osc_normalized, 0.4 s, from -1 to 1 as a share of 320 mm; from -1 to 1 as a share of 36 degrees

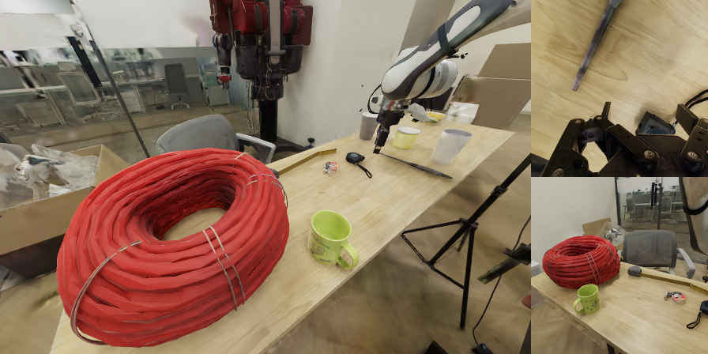R 623 -368 65, 3 0 -100, -47 88 -1, 84. Camera 303 370 408, 70 -42 -58, -53 -85 -4

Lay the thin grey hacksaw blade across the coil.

[-0.286, -0.214, -0.004, 0.013, 0.013, -0.478, -1.00]
